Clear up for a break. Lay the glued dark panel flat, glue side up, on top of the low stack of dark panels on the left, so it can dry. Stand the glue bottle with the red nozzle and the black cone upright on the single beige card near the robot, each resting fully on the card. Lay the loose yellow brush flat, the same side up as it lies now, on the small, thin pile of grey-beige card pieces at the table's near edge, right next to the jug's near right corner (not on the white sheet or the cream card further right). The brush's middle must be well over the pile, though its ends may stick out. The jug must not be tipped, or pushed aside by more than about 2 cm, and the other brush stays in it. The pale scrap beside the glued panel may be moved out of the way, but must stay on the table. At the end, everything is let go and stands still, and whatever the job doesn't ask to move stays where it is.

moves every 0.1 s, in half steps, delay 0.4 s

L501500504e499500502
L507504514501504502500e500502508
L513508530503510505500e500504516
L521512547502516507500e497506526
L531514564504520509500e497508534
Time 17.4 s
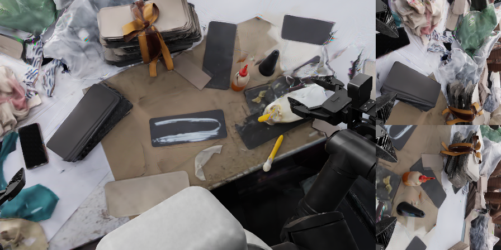C577 R580701326451560563579500562093e573692220 L372702270514559580599497485093e423689171

L544514578505524512500e497508541
L555516589506530516500e498508547
L569516599507536519500e498508555
L583516607509538521500e498506562
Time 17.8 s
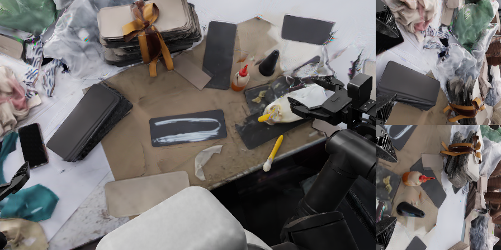C577 R580701326451560563579500562093e573692220 L375704277518558579597502477093e423690174

L599516611508542523500e498504564
L618514610510548525500e496500569
L631512607511554528500e498496572
L642514598512556532500e499494574
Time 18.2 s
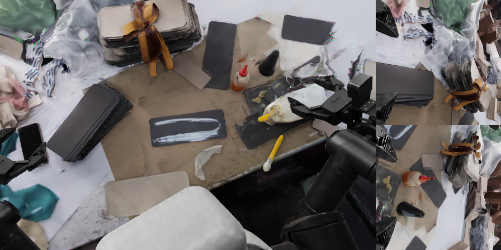C577 R580701326451560563579500562093e573692220 L386707295528558577588516456093e422691184

L653516586512558534500e499490574
L661518572513562537500e499486574
L661522555513566539500e499482574
L658530536513568539500e499478572
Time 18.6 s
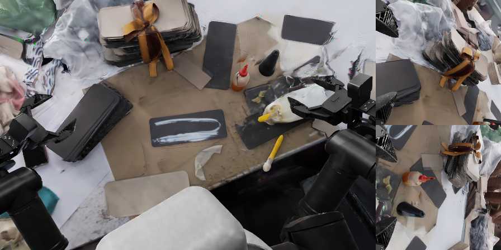C577 R580701326451560563579500562093e573692220 L409709317541559569563537431093e422691198

L649538517512568540500e500476570
L635548499510566542500e502474565
L617554481508566541500e502472563
L595560469508566541500e501470558
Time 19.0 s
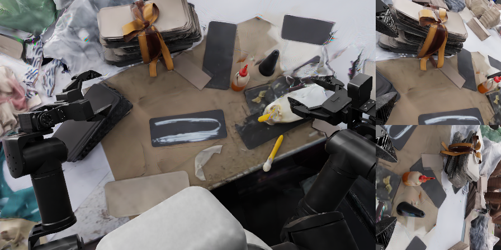C577 R580701326451560563579500562093e573692220 L441713330552566554514555418093e421688212

L568566460506564541500e502468554
L545568454502560540500e501468550
L524564450499556537500e502468546
L505560452497552534500e502470540
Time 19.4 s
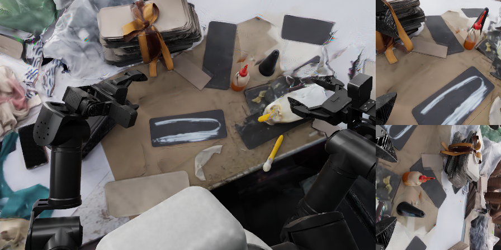C577 R580701326451560563579500562093e573692220 L467723329551579534458557429093e422682225

L487554455498546532500e501472533
L475546460497538528500e499476527
L472538466496532524500e500480523
L470530473497526520500e499484518
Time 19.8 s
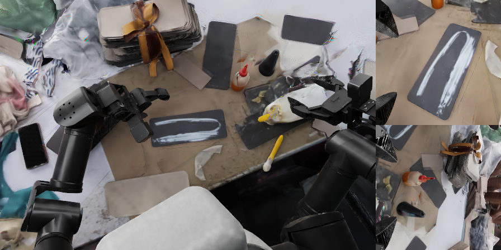C577 R580701326451560563579500562093e573692220 L475737319538591515419541457093e422676234

L476520481498518516500e501488513
L486510490497510510500e500492508
L493504496e501496504
hold
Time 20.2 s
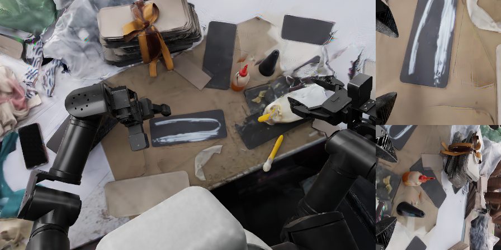C577 R580701326451560563579500562093e573692220 L470746311523597505405523480093e422672240

hold
hold
hold
R499500502e500500500
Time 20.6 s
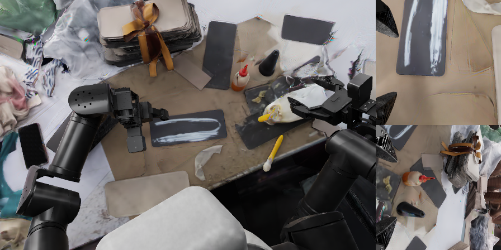C577 R580701326451560563579500562093e573692220 L468748309517598502403517486093e422670242

R496500507502498499500e502500499
R490500514505498497500e505498495
R485502519505496495500e510498494
R477504523508496494500e512496493
R470504527510494492500e513496489
R461504529510494492500e517496490
R456502534512494495500e519494491
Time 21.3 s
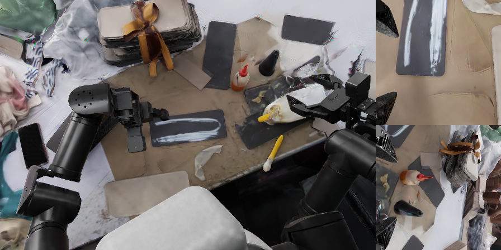C577 R579701329451559564578497562093e574692219 L468748309517598502402517486093e422670242

R446502531514492495500e521494489
R440506530513492497500e523492485
R433508528513494499500e524490486
R428510522512496501500e525490484
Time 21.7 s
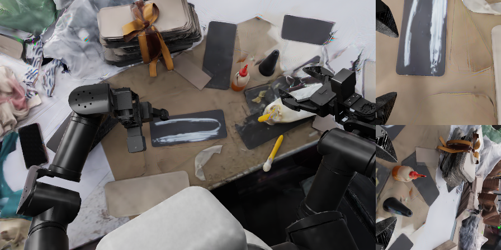C577 R573701335452556568576488564093e577691217 L468748309517599502402517486093e422670242

R422510514511496505500e524490481
R419512510511496507500e525488482
R418516503510498511500e525486482
R421522494505502512500e526486480
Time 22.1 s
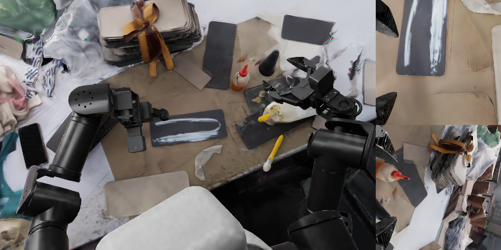C577 R561701342450549572574480564093e581689215 L468748309517599502402517486093e422670242

R427528485501506513500e526486480
R429530479500506516500e526484480
R435536470495508517500e525484482
R448548463490512516500e525482482
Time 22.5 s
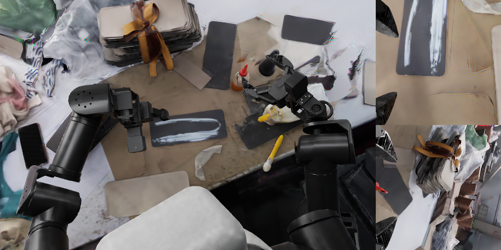C577 R546702345448539576576480562093e586687211 L468748309517599502402517486093e422670242

R455552459488514515500e525482482
R463558453484516514500e523482483
R473566447480518513500e523482483
R480570441479518511500e521482483
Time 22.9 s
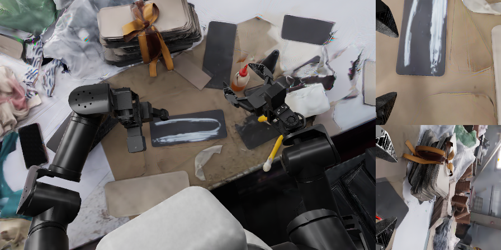C577 R533708342450533580582489556093e591684207 L468748309517599502402517486093e422670242

R490574437477518508500e521482485
R497576433476518506500e520482487
R501574432476518504500e518484488
R506570431477518502500e515484490
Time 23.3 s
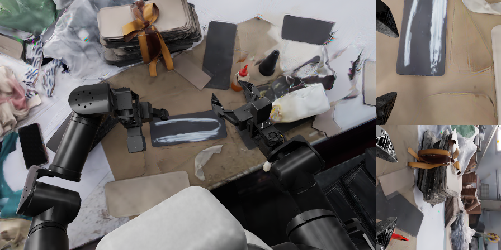C577 R527718333457537583590504544093e596680204 L468748309517599502402517486093e422670242

R508566432475516500500e515486490
R509560436477512500500e513488491
R509548444482510499500e510488492
R510540453486510498500e510490494
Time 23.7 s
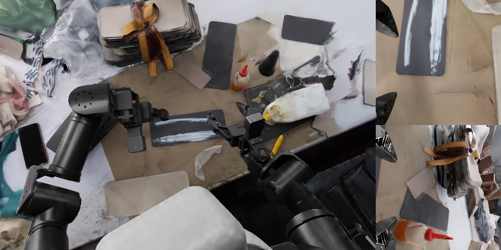C577 R528733321468548581595514529093e600677202 L468748309517599502402517486093e422670242

R507528465490506499500e507494496
R504518476492502498500e505496497
R504508491e502498501
hold
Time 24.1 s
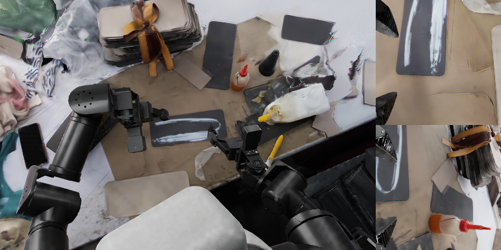C577 R530743309476560576597517517093e602675200 L468748309517599502402517486093e422670242

hold
hold
hold
R496508499500502500483 L502508501500500500483
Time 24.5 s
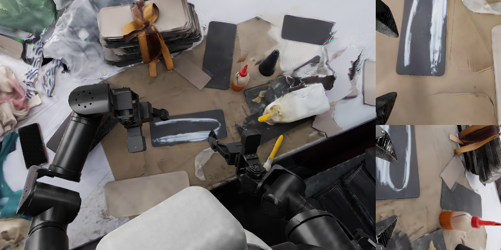C577 R531746305478563574597517514093e603674200 L468748309517599502402517486093e422670242

R494516498500502500483 L504514501500500500483
R494520498500502500486 L506516502500502500486
R496516501500502500494 L506514502500502500494
R496514501500502500488 L504512501500502500488
R496514501500500500489 L502512499501502498488e492490506
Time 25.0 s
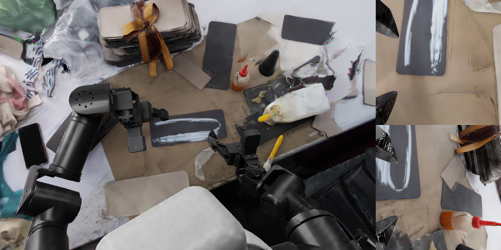C577 R530748305478563574598517514081e602675199 L468749309517599502402517486082e423670242

R496514501500500500491 L502512499500500500491e490488508
R498510501 L496512501
R498510501 L502510501
R498510501 L502510501
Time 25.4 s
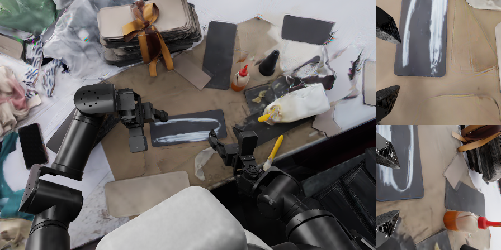C577 R530751305479564574598517513071e600676199 L469751310518598502402518487071e423669243

R498506499 L502506501
R498506499 L502506501
R498508501 L500508500
R498510501 L500510500e496490507
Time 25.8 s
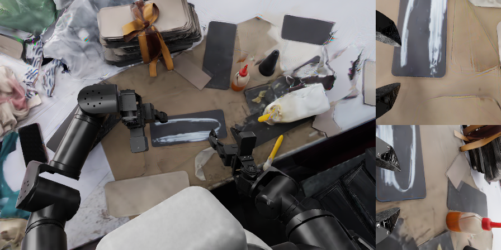C577 R530753305479564574598517513065e599677199 L469753310517599502402517487065e423668244

R499508502 L500510500e496490507
R500506500 L494508498
R500508500 L496508499
R498508501 L500510500
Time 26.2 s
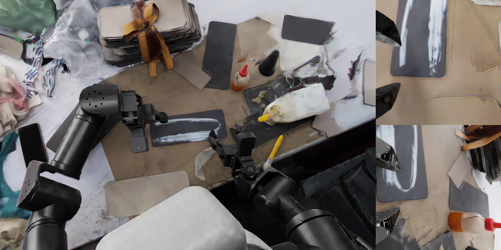C577 R529754305479564574598517513065e598677199 L469755310517598503402517487065e423668244

R498510501 L500510500
R498508501 L502510501
R500506500 L500506500
R499502502
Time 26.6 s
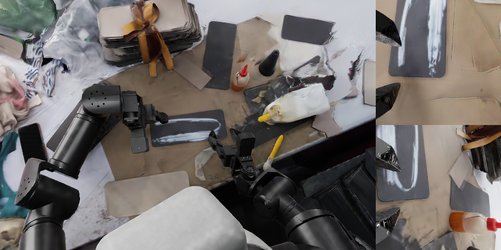C577 R530756305479564574598517513065e598678199 L469757310517599502402517487065e422667245

Le495492505
Le497492505
hold
hold
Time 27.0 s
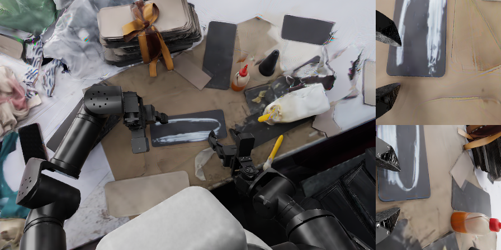C577 R529757305479564574598517513065e597678199 L469758310517599502402517487065e423667245

hold
hold
hold
hold
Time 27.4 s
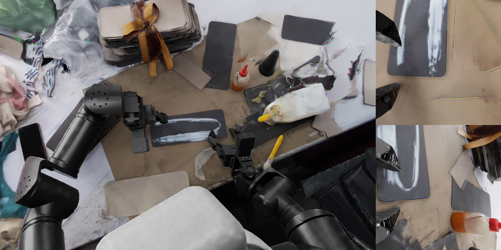C577 R529757305479564574598517513065e597678200 L469758310516599503402517487065e422666245

hold
L500502500
L500504500
L500508500
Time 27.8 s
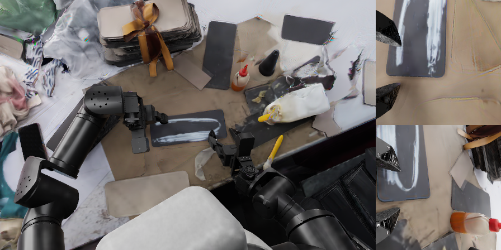C577 R529757305479563574598517513065e597678200 L469758310517599502402517487065e422666245

L498510499
L500500500
L500500500500500500500
hold
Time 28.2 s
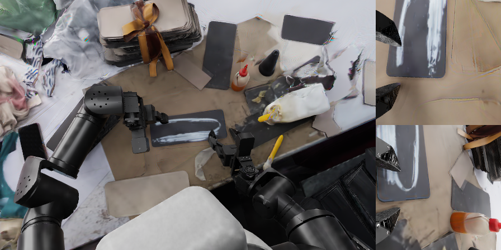C577 R529757305479563575598517513065e597678200 L469758310517598503402518487065e422666245

hold
hold
hold
R490500499 L507502498
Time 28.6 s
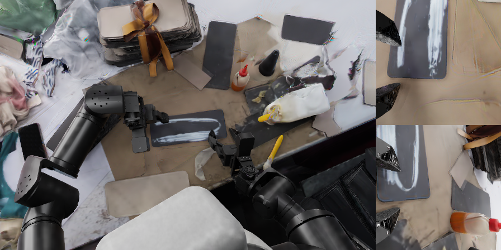C577 R529757305479563575598517513065e597678200 L470758310518598503402518487065e422666246

R482500499 L512502493498502501500
R478500498 L518502494
R482500499 L520500495
R485500500 L516500496
R482498497 L519498497
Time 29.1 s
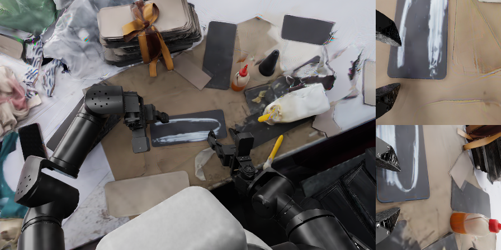C577 R528757305479563575598517513065e596679200 L470758310517598503402518487065e423666246

R480496497 L524496496
R479494494 L526494495
R474476495 L520476493499500496500e484496498
R469460498501496504500 L516460494500498494500e471494492
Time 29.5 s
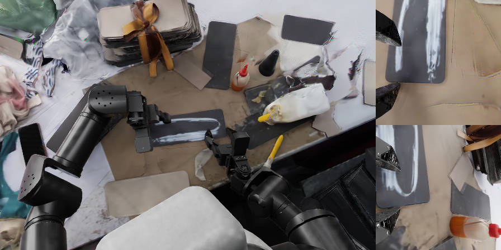C577 R526757306480563575598516512065e594680200 L471758310516599502402516488065e424666246

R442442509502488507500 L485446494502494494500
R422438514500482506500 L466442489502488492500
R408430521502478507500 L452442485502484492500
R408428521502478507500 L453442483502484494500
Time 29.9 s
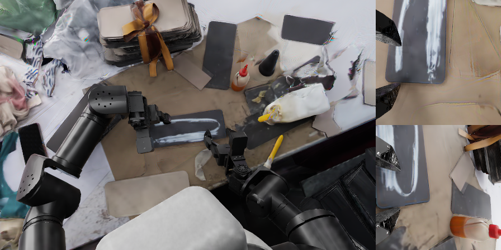C577 R525755306481564574598515512066e594681202 L470755309514599502402514485066e420666244

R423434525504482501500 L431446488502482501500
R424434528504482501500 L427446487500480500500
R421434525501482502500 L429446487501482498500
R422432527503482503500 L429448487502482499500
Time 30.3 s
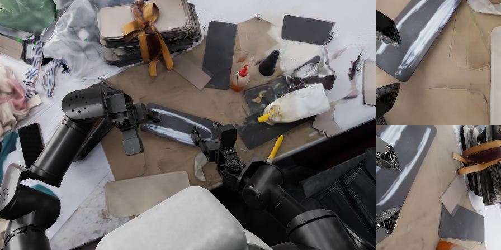C577 R511746307471565571596517523065e593683207 L462745307517599504404517477066e410666239

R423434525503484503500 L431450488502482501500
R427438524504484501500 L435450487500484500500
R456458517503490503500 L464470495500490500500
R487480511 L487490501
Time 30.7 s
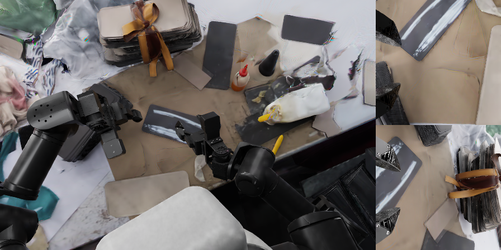C577 R496735311462565566592517536065e588686218 L447734304516598506408517464065e399664230

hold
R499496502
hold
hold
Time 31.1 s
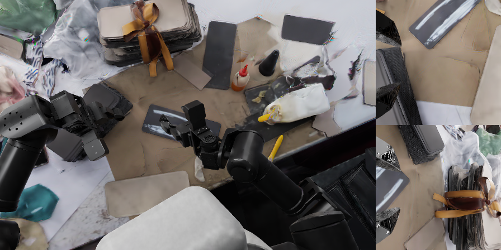C577 R485726314455564563588517544065e582689227 L437726303515598508412517456065e392662224

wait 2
R511504497500506500500 L507506504502506501500
R520510493500512500500 L514512508504510501500
R524518486501514498500 L518516511504512499500
R523518483500514500500 L515514512504512499500
R520518480498512499500 L513514514506512502500
R514514487498506499500 L510508509504508501500
R513510489500508500500 L511508507502508501500
